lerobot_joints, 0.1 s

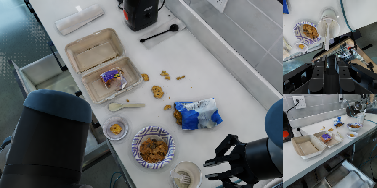R joints -232 -56 43 -42 -94 -6, 435 -377 270, -41 41 -82, -70 -71 0, 18. Camera 265 -299 815, 35 30 -89, 65 -76 0
{"j1.pos": -232.3, "j2.pos": -55.5, "j3.pos": 42.7, "j4.pos": -42.3, "j5.pos": -94.5, "j6.pos": -6.2, "grip.pos": 22}

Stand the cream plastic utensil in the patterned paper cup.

{"j1.pos": -231.7, "j2.pos": -55.6, "j3.pos": 43.8, "j4.pos": -43.1, "j5.pos": -94.0, "j6.pos": -5.6, "grip.pos": 22}
